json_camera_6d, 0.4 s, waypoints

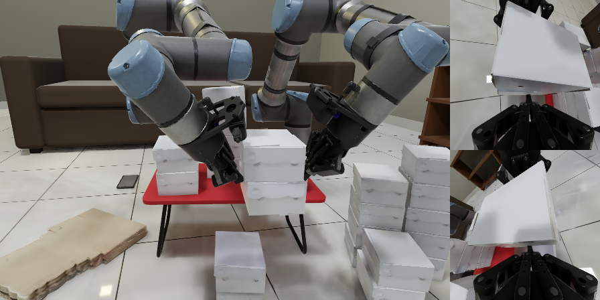R 26 58 605, 50 58 64, 4 73 -69, 0. L 165 53 613, -49 72 50, -6 -59 80, 1. Camera 569, 1 -96 -28
{"right": {"position": [0.026, 0.058, 0.605], "rotation": [0.864, -0.372, -0.338, 0.044, 0.726, -0.687], "gripper": 0.000}, "left": {"position": [0.165, 0.053, 0.613], "rotation": [-0.872, -0.360, -0.330, -0.060, -0.592, 0.804], "gripper": 0.001}}

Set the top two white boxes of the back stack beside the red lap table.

{"right": {"position": [0.019, 0.089, 0.590], "rotation": [0.862, -0.375, -0.340, 0.045, 0.725, -0.687], "gripper": 0.000}, "left": {"position": [0.152, 0.085, 0.598], "rotation": [-0.871, -0.366, -0.329, -0.055, -0.592, 0.804], "gripper": 0.000}}
